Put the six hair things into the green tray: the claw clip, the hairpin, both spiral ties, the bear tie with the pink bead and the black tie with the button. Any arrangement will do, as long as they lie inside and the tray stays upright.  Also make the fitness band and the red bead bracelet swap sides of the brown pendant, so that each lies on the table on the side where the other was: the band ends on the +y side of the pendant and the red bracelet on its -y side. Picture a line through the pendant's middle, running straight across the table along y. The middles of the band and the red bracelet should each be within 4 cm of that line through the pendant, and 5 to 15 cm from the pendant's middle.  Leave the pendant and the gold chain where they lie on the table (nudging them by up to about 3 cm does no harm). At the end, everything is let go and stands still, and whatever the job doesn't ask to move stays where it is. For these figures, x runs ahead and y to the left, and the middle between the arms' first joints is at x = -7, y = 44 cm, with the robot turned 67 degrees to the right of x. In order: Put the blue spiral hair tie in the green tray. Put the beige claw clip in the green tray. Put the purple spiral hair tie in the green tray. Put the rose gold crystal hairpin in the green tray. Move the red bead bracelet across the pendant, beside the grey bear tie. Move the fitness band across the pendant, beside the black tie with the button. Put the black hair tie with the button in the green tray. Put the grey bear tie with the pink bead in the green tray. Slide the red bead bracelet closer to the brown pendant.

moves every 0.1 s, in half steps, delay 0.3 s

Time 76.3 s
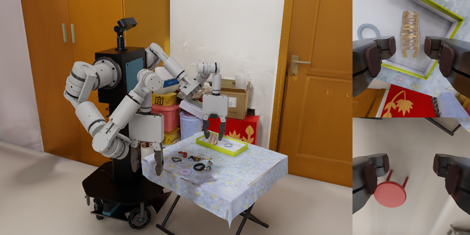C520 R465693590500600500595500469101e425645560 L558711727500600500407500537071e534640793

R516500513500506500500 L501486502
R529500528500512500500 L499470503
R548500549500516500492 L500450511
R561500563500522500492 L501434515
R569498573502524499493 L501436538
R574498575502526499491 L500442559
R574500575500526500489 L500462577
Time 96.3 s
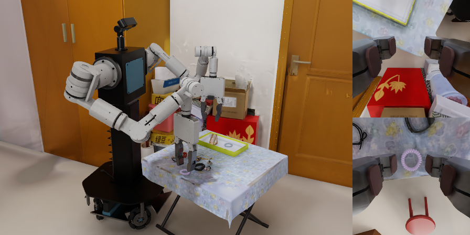C520 R511712634499600501560501420072e456648599 L557693764500600500407500537071e538641816

hold
hold
hold
hold
hold
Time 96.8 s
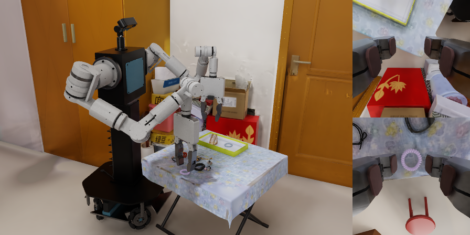C520 R511712634499600501560501420072e456648599 L557693764500600500407500537071e538641816

hold
hold
hold
hold
hold
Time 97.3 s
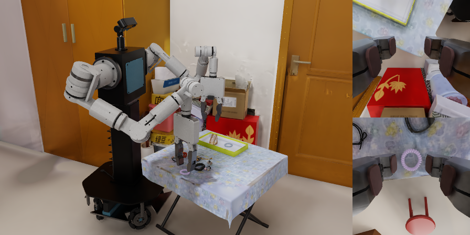C520 R511712634499600501560501420072e456648599 L557693764500600500407500537071e538641816

hold
hold
hold
hold
hold
